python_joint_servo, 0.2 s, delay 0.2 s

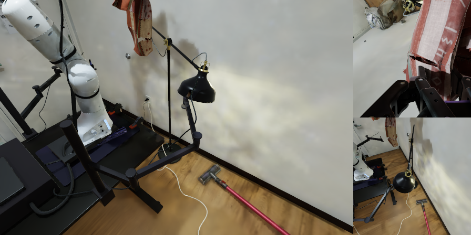R joints -16 -22 37 -91 -40 76 29, 416 35 698, 25 -74 -63, 47 66 -59, 37. Camera -330 -782 710, 61 45 -65, 60 -80 0
arm.servo_j([-0.272, -0.385, 0.653, -1.589, -0.700, 1.322, 0.510])
arm.gripper.move(0.037)

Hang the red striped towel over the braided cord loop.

arm.servo_j([-0.133, -0.463, 0.629, -1.802, -0.669, 1.472, 0.311])
arm.gripper.move(0.000)
